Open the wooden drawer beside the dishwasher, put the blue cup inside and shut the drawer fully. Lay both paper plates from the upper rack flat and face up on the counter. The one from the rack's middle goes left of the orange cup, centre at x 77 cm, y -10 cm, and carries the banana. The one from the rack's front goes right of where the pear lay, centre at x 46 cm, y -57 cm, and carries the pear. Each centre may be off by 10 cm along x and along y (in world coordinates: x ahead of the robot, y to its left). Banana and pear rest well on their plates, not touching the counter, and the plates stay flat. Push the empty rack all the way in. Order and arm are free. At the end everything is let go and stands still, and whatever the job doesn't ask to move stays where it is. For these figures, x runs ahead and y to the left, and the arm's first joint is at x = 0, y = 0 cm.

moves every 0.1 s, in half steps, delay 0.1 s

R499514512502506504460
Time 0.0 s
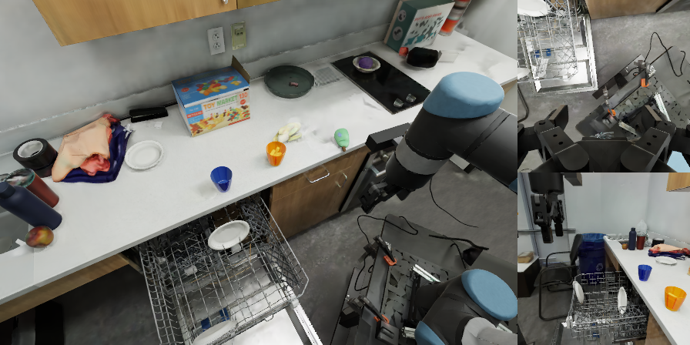C553 R572628323501600501593498536085

R500530526504512506460
R500560550509526513460
R501578566513534517460
R503602586516546523475
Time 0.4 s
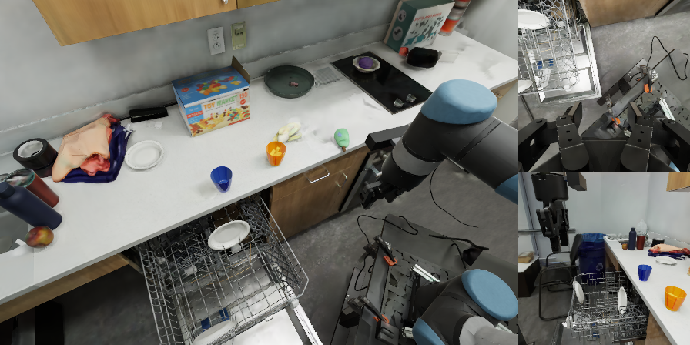C553 R571634328496600505596502527049

R504610594518548523485
R502618600518552525495
R502616598518550525500
R502616598518552525500
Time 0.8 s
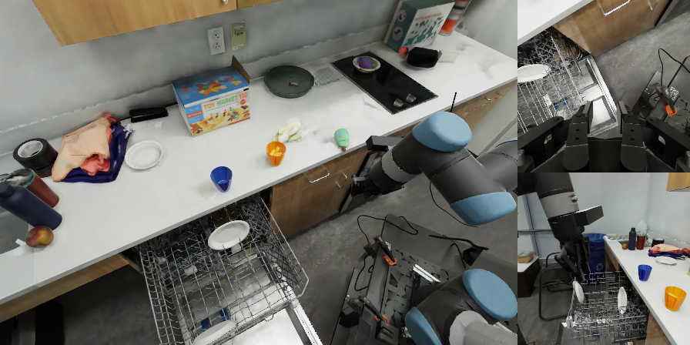C553 R571653346485597520599516498029

R504618598518552525500
R504620598518552525500
R506620598516550525500
R504620598516550525500
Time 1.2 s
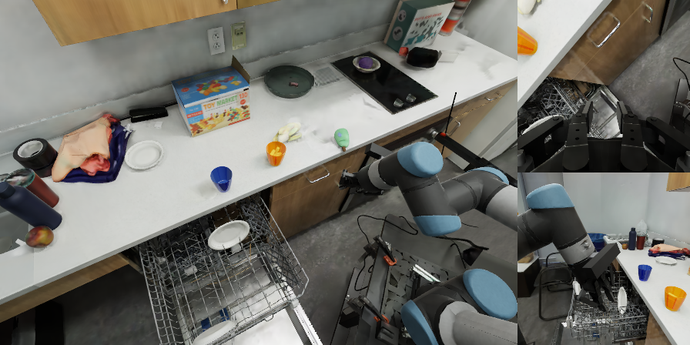C553 R571673364479590537590533471029

R506620598516550525500
R506620596518552525500
R508620596518552525500
R506620596518552525500
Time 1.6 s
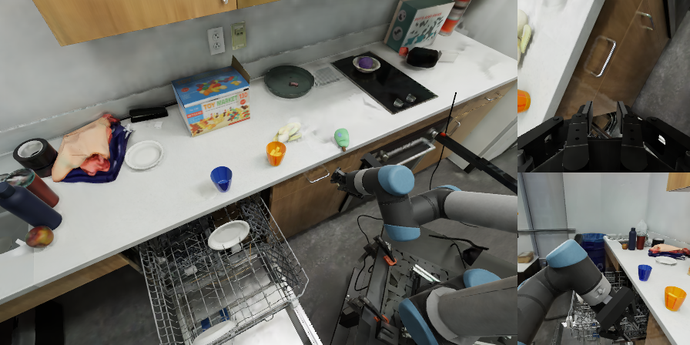C553 R572693382479581554570551450029

R506620596516550523500
R505608586516546521500
R506598578514542519500
R504572554511530515500
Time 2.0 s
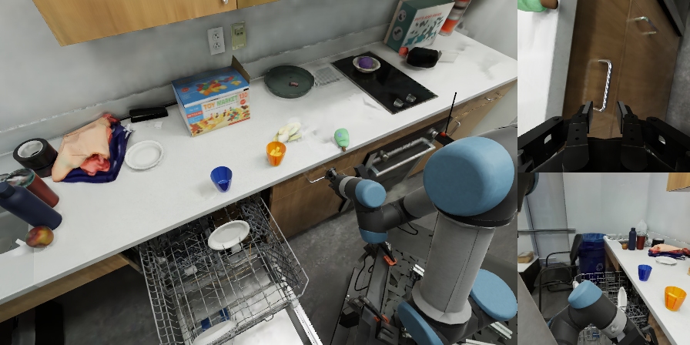C553 R572713399487572568545566439029

R503554540507522511500
R501526516502510506500
R500512506
R500502496
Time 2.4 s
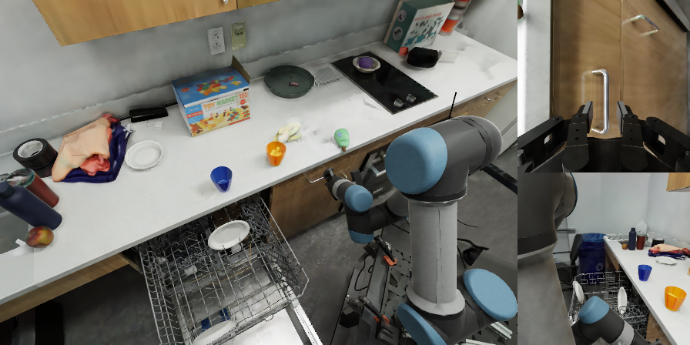C553 R573721406491568573532571438029

R500502496
R500504496
R500504498
R502502498
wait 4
R495514512
R492526525
R487544541
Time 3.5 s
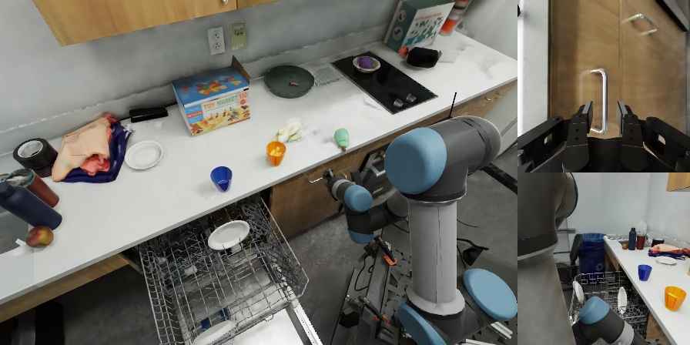C553 R572723407491568573532571437029

R486550549
R488548545
R491538539
R496520520
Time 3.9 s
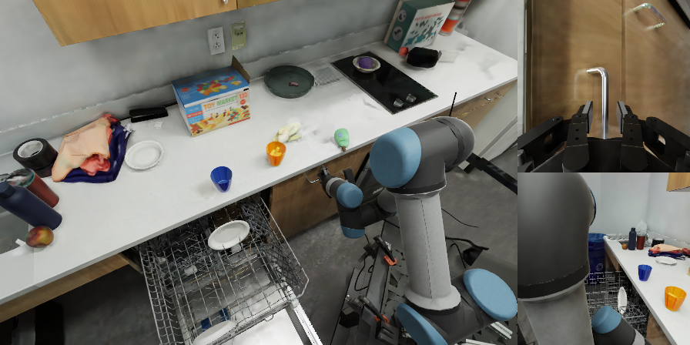C553 R570731415491568572532571437029

R499510510
hold
hold
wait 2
R500502500500500500485
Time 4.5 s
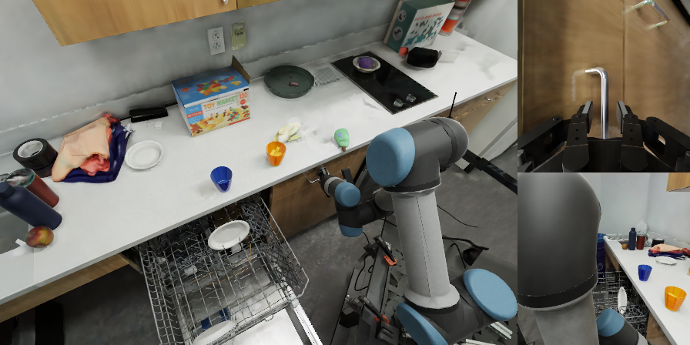C553 R570732417491568573532571437029

R500500500500500500485
R507500487498500498485
R516500473498500496500
R530500445495502492500
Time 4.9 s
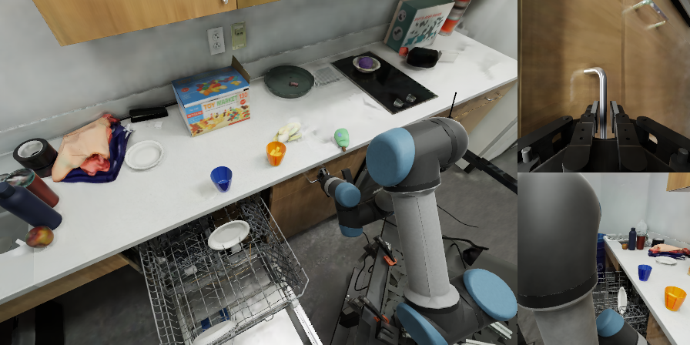C553 R570733415492569572533570437014

R539500431493504491500
R547500412489506489500
R549500408489506489500
R552500401489504487500
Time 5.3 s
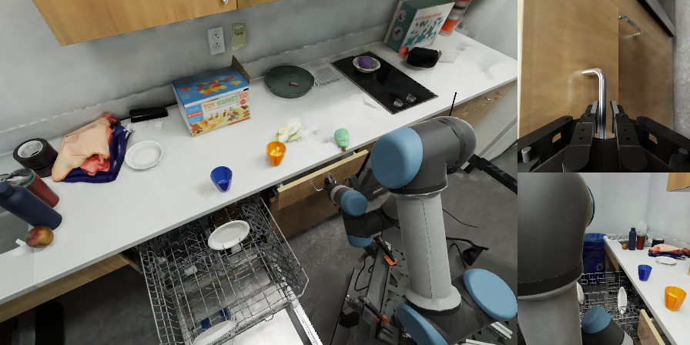C553 R577733403497572569535565433014

R550500402491504487500
R552498399489504487500
R552498399489506489500
R547498408489504489500
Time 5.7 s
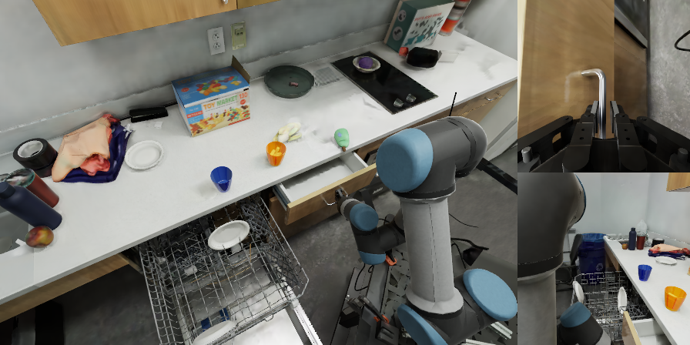C553 R586733386505577564538558428014

R542500418493504491500
R529500439495502492500
R522498454496502494500
R510498477
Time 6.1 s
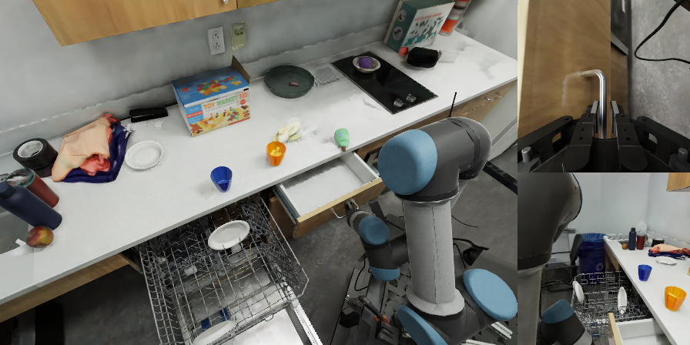C553 R593733372510579560539553425014

R505498490
hold
hold
hold
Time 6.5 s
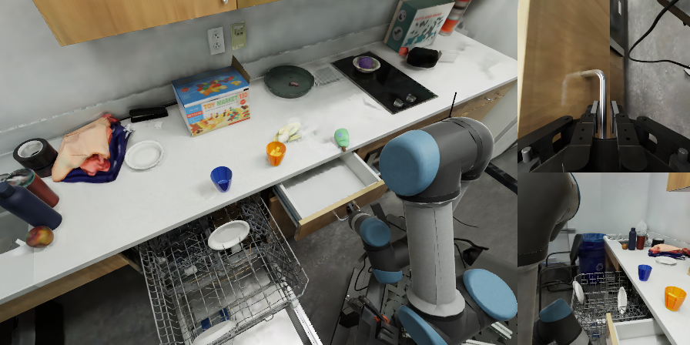C553 R594733370511580559539551424014

R497482486500500500518
R494464472500500500518
R479424464494498502517
R467400463488496503505
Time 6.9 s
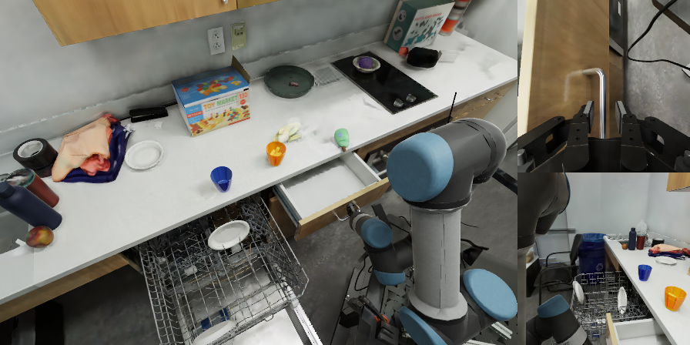C553 R594729367511580559539551423029

R452376474480494506500
R465416485486494505500
R457410493483494507500
R445404490481492508500
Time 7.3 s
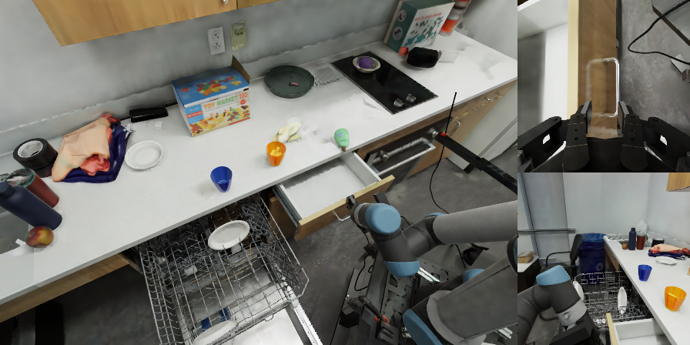C553 R587712363507586551541544420032

R423364492475492508500
R409380495475492508500
R396390500477492508500
R376416506481494508500
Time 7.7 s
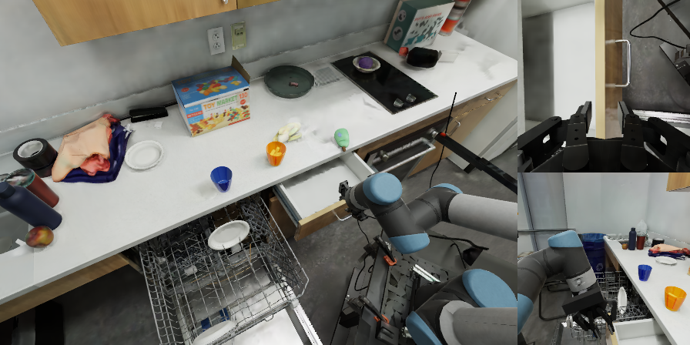C553 R574692361502593537543533416032

R366432509484496505500
R357458516488498503500
R355470518490498503500
R353478518492498503500
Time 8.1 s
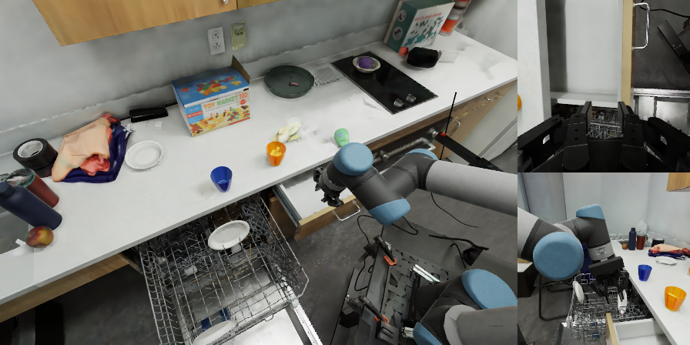C553 R550681364498596528544526414032

R353478518492498503500
R353478518492498503500
R353480520492498503500
R353480518492498503500
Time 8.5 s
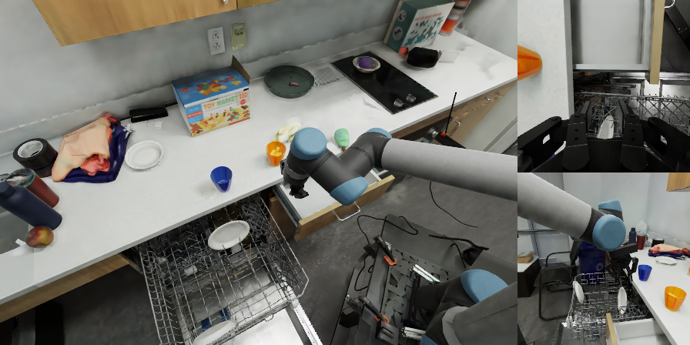C553 R524677367496597523545522413032

R353480518492498503500
R353480516492498503500
R353480518492498503500
R361482515492498503500
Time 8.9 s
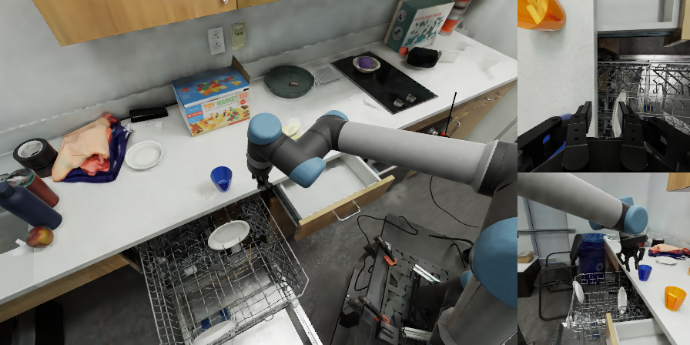C553 R498673371494598519545519413032

R365482517492500503500
R398486510494500502500
R424490508
R466498501
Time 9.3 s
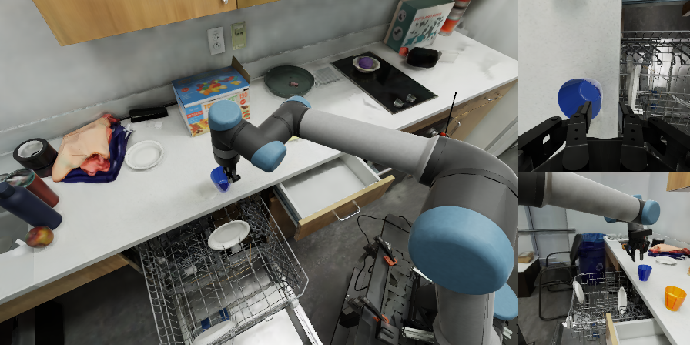C553 R477670374493599515545517412032

R482500499
R498502496
hold
hold
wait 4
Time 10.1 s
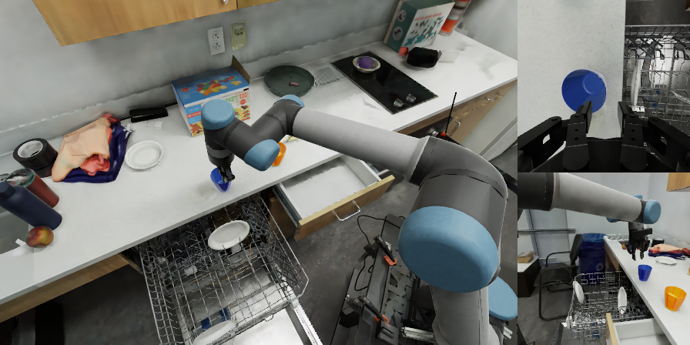C553 R473669374493599515545516412032

hold
R498522504
R498544506
R499572510
R501584512
R501580514
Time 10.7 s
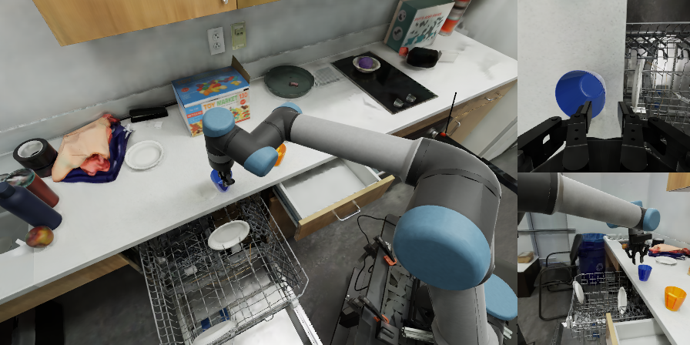C553 R473677374493599515545516412032

R501568512
R503538510
R502518506
R504504506
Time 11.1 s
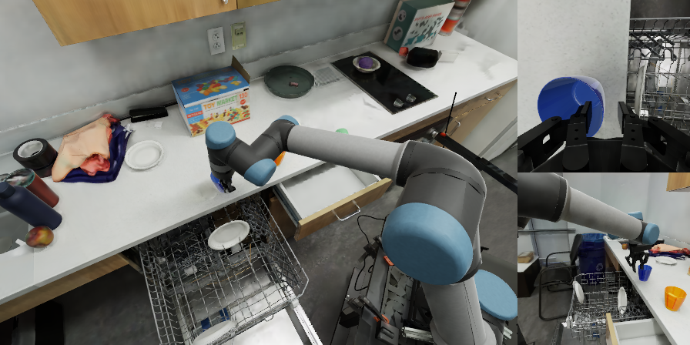C553 R472688376493599515546516412032

R502504504
R502502504
R502502504
R502500504
hold
